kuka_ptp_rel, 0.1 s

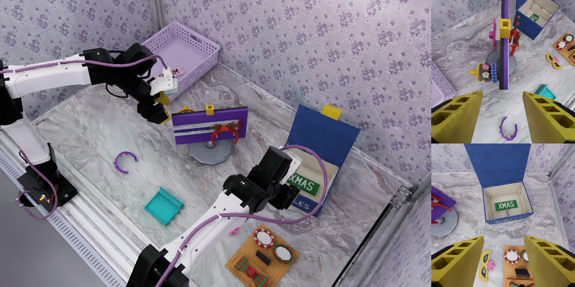R joints 2 78 67 -38 0 0, 377 -294 205, 66 2 -75, 2 -100 -1, 61. L joints -27 90 83 -49 13 9, 348 97 214, 40 -44 -80, -65 -76 9, 59. Camera -68 -481 1057, 42 38 -82, 67 -74 -1

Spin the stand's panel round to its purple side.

R: GRIP(60.2)
L: PTP_REL {A1 -0.20, A2 1.19, A3 -0.60, A4 1.81, A5 -0.12, A6 -0.19}
L: GRIP(60.0)
